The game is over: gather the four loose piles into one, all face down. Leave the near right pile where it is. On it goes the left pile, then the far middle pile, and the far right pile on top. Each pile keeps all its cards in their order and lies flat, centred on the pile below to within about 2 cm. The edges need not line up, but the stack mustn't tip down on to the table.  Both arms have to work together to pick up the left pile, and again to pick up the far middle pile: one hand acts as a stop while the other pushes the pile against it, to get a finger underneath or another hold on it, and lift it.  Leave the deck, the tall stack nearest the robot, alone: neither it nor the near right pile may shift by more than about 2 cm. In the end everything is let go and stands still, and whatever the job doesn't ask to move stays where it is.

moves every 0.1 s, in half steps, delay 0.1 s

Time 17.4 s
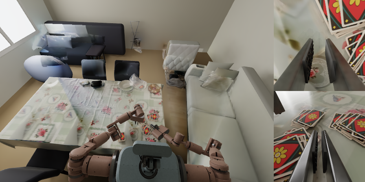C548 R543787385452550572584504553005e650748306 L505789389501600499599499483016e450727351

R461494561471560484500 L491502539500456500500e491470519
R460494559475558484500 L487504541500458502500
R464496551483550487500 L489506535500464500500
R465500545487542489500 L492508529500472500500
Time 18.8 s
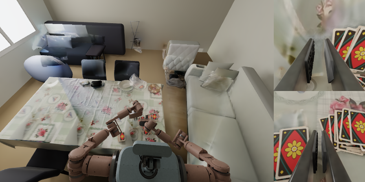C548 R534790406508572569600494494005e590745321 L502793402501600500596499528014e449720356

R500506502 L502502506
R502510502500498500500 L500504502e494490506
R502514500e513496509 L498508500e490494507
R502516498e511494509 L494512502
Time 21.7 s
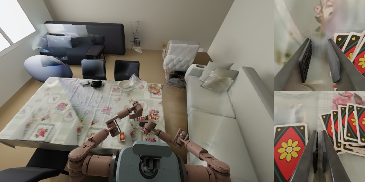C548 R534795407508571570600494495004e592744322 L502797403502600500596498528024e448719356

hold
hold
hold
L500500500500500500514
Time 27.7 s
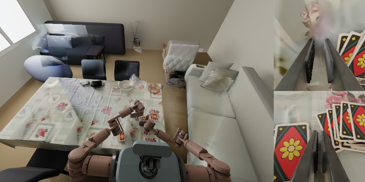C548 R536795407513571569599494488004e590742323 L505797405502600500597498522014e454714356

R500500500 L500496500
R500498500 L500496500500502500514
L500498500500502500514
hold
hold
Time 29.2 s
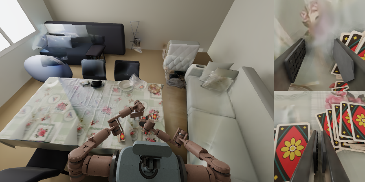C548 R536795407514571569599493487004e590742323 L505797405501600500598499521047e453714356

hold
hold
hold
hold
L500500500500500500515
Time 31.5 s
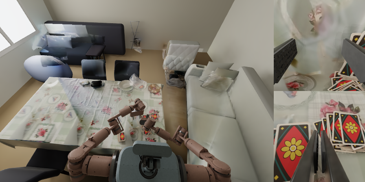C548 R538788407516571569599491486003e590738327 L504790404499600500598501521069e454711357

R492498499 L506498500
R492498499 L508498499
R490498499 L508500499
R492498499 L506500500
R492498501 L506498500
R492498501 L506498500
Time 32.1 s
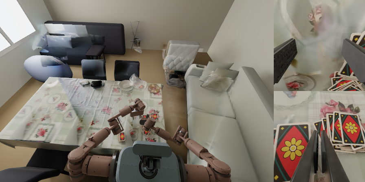C548 R538788407516571569599491486003e590738327 L504790405499600500598501522069e454711357

R490498499 L506498498
R490498499 L508498497
R492498499 L508500499
R492498499 L506500500
R490498499 L506498500
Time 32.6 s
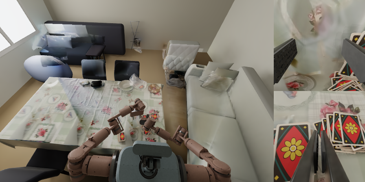C548 R538788407516571569599491486003e590738327 L504790405499600500598501522069e454712357

R492498499 L508498499
R495496486 L509498485
R496494472 L512496473
R498496454 L515496457
R502498442 L518498442
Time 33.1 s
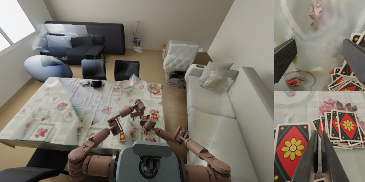C548 R539787403516571569599491486003e592740326 L505789401499600500598501522069e452715357

R506502421 L522502422
R511502405 L525504406
R509504411 L523506410
R506506423 L522506422
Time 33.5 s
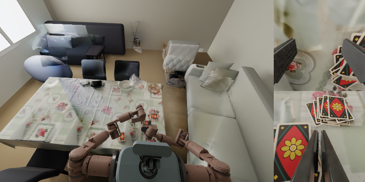C548 R542787387516571569599491486003e596745322 L508789385499600500597501522069e450724353

R500508450 L516510449
R496510474 L512512473e508528479
R493506490 L509508487e509520483
R492504497 L510504493
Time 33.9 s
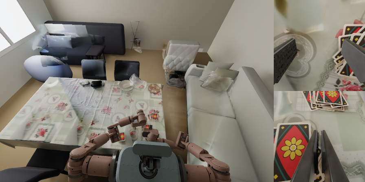C548 R544789378516571569599491486003e597749319 L510791376499600500598501522069e451731349

R492500499 L508500497
R492498499e499492508 L508500499
R492498499e499492508 L508498499
R492498501 L508498499
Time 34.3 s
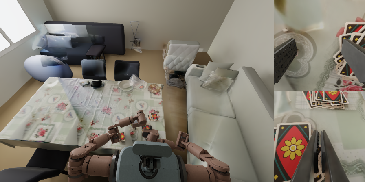C548 R544790377516571569599491486003e598749319 L510792375499600500598501521069e451732348

R492498501 L508498499
R492498499 L508498497
R492498499 L508498499
R490498499 L508498499
R490498501 L508498499
R492498501 L508498497
R492498499 L508498497
R490498499 L508498499
R492498499 L508500499
R506496498 L492498501
R518496499 L478496502
R518486503 L482488503
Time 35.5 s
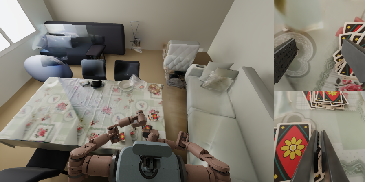C548 R544789377514571569599493487003e599748320 L510791375500600500598499521070e450732348

R519476507 L490480507500502498500
R523482516496502500500 L503478518503512490465
R526490528492502503500 L514480529507524481465
R531494544490502505500e535474531 L527482542514538469487
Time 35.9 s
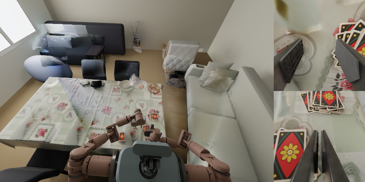C548 R547786379513573568599493488003e603747322 L510787377507600501599493514044e445732350

R538496553488504505500e539470537 L536482551519548460500
R541494563484504505500 L539486557529554456500
R541496565482504505500 L541490559536560453500e418548478
R541498559483506507500 L532498556546560452500e414562456
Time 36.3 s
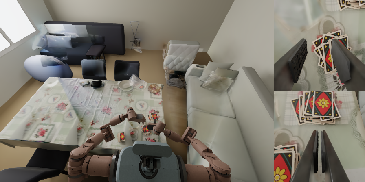C548 R553785388511579561599496488003e609742328 L519783387535593509592468477036e433735351

R538498553481506508500 L530502550552556450500
R538500551481504508500 L526510546558550451500
R538502551481506508500 L524514546563544453500
R540504549482506505500 L521518544559534459500
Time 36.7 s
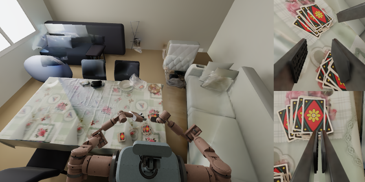C548 R561786400508588547599499485003e614736333 L529781399576562519548465420036e415748341

R536504547484504505500 L519516539550524466500
R522502526490504503500 L510512525529512480500e505514486
R518504523494504502500 L512512529525506482500e527516484
R525508532492502503500 L523514532535510479500
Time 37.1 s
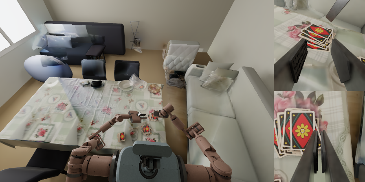C548 R568787409506592538598500483003e616731337 L532783407590537522528489405036e411751336

R524520530494502502500 L522526528519504485500
R522530528 L522532524505500490500
R513522513 L515520511
R506506502 L508502501
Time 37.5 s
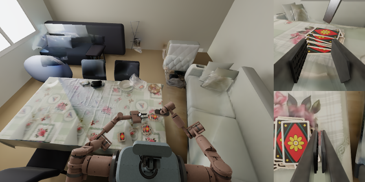C548 R571791414505594535598501482003e616729338 L536789412594526523524501403036e421753335

L502500500
hold
hold
hold
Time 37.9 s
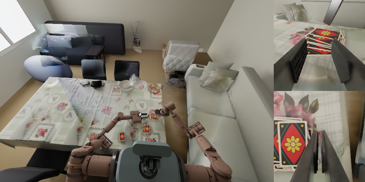C548 R572792414505594535598501482003e616729338 L537789413594525523524500403036e423753335

R503506510498498498500 L502506502
R505510518 L506512504
R507514510 L506516502
R506520502 L504516500
R504518500 L500514500
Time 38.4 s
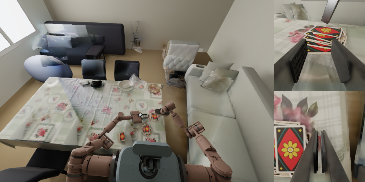C548 R572794417505594534599501483003e615729338 L537792413594525523524500403036e425752335

R502514498 L500510500
R500508500 L500508500
R498506500 L500506502
R500504500 L500504502
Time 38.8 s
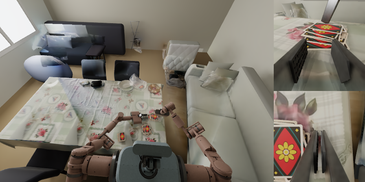C548 R573796417505594534598501483003e615730337 L537794413594525523524500403036e426752335

R500502500 L502504500
hold
Le490500501
Le490500503
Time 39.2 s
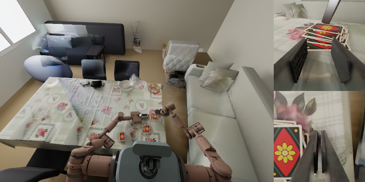C548 R573796417505594534598501482003e615730337 L538794413594525523524500403036e427752336

hold
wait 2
R500498500
R500494500
R500494500500498500512
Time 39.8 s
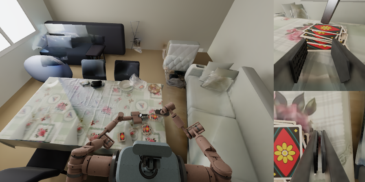C548 R573796417505594534598501482003e615730337 L538794413594525523524499403036e426751336

R500498500500498500512
hold
hold
hold
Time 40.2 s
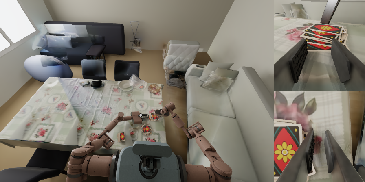C548 R573796416505594534599501483015e615730337 L538794413594525523524499403036e426751336

hold
R500500500500500500512
R500500500500500500512
hold
hold
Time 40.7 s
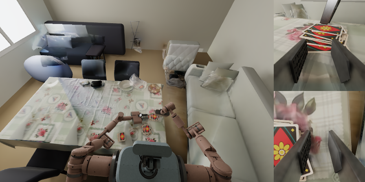C548 R573796416505594534599500483026e616730337 L538794413594525523524500403036e426751336

hold
hold
R500500500500500500513
R500500500500500500513
hold
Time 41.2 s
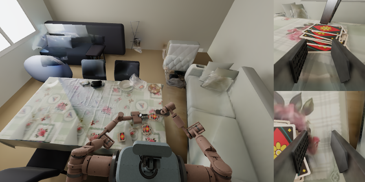C548 R574796416506594534599500483037e616730337 L538794413594525523524500403036e426751336

hold
hold
hold
R498500500500500502513
R498500500500500500513
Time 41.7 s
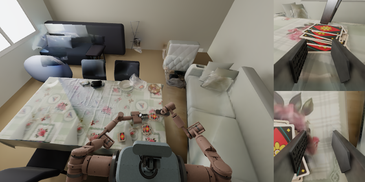C548 R574796417506594534599500483042e616730337 L538794414594525524524500403036e426751336

R500500498500500500505
R496498500
R496500500
hold
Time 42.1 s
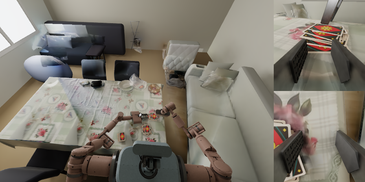C548 R575796417506594534598499483050e616730337 L537794414594525524525500403036e426751336

R494498498 L502498500
R490494497 L504496500
R490496497 L506482498
R488498497 L506470498
R488492497 L504472498
R490486499 L504474498
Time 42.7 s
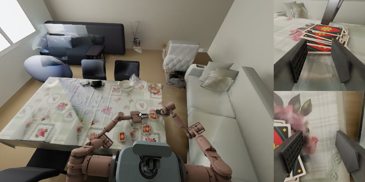C548 R575796416507594534598499482050e616730338 L537792414593526524525499403036e424752336

R490478499 L504472498
R490472499 L504470498
R490470499 L504474498
R490468499 L504478498
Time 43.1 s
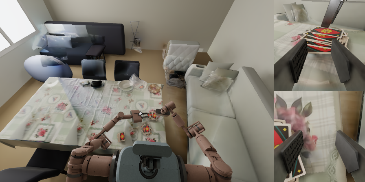C548 R575792416508594534598498482050e616728338 L537787414594526524525499403036e421751337

R490476499 L504486498
R490484501 L502490498
R490492501 L502494498
R490496499 L504496500
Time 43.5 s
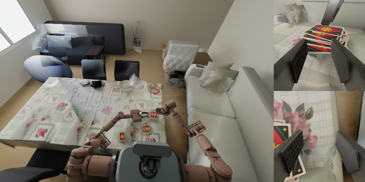C548 R575788416508594534598498482050e616727339 L537784414594526524525500403036e420751337

R490498499 L504496498
R490500499 L504496498
R490498499 L504496498
R490498499 L504496498
R490498499 L504496498
R492498499 L506496498
R492500499 L506496498
R490500499 L504496498
R490498499 L504496498
R490498497 L504496498
R492498499 L504496498
R490498499 L506496498
R490500499 L506496498
R487498487 L499494488
R480496477 L494494476
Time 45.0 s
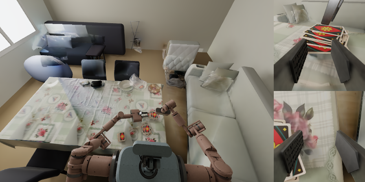C548 R575787416508594534598498482050e616726340 L537784414593526524525500403036e420751337

R473496464 L487496461
R468496452 L480496451
R463498443 L475500442
R461500439 L475502438
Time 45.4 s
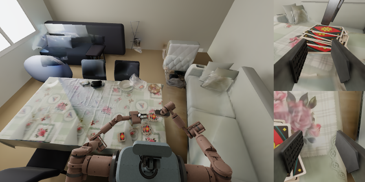C548 R571786408508594534598499481050e616729338 L533783406594526524525500403036e411754332

R454502429 L468502426
R450502418 L463502415e444530430
R449502414 L461504411e450532422
R449502416 L463504413
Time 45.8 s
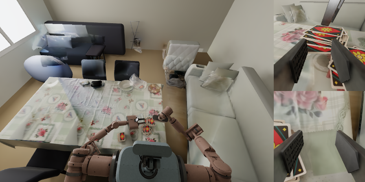C548 R564786393508594534598499480050e614735334 L526783391594526524525500403036e399759321

R454502427 L468506424
R459502439 L473506436
R467504456 L482508453
R474508470 L489510467
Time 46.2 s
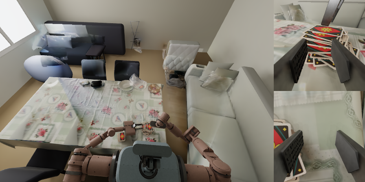C548 R557788379508594534598498481050e611739331 L520784377594526524525500403036e391762309

R483506485 L497506482
R488504495 L501504492
R490500499 L504500498
R490498499 L504498498
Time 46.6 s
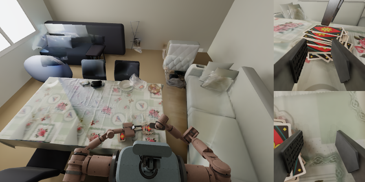C548 R556789376508594534598498482050e610740329 L518786374594526524525500403036e389762306

R488498501 L504496498
R488498501 L504496498
R490498499 L504498496
R490498499 L504498496
R490498499 L504496498
R490498499 L504496498
R490498499 L504496498
R490498499 L504496498
R490498499 L504496496
R490498499 L504496496
R490498499 L504498498
R504498500 L490496497
R518496501 L476494496
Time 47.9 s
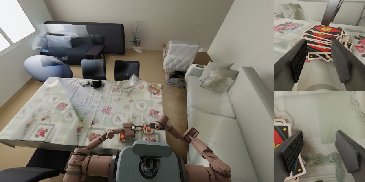C548 R556789376507594534598499482050e610740330 L518786374594526524524500403036e389762306

R522480502 L478480496
R524466502 L482466499
R534462499 L470462498
R544462493 L458464497
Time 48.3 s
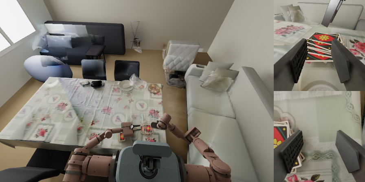C548 R558784376505594534599501484051e614739331 L514780373594525523524499403036e383757308

R559464485 L441466494e357314651
R569464481e563478511 L434484505502498506500e397354598
R545480490e547478512 L440486503505498508500
R546482492 L445476490e454470469
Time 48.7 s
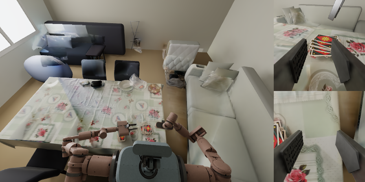C548 R569776372504594534599502483051e624735333 L504774373594524524524501403036e364734326

R557476482 L433460485e442474448
R553482484 L433456487494496498500e443486432
R548484496 L439452493494496496500e448500424
R526490502 L458462501494496494500e464522425
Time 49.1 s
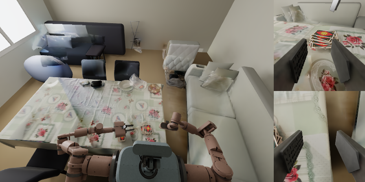C548 R577773369504594534598502483051e637722338 L496772370594527523523503403036e358725327

R512494503 L480482506494496496500e482548427
R504498502 L496496500e493560432
R502498502 Le497564434
R504500502 Le497568432
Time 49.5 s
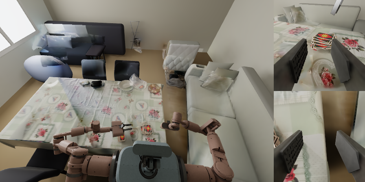C548 R579772369504594534599501483051e642715340 L492769370594526523524499403036e355720326

R504500502 Le497568432
Le497568432
Le497568432
Le497568432
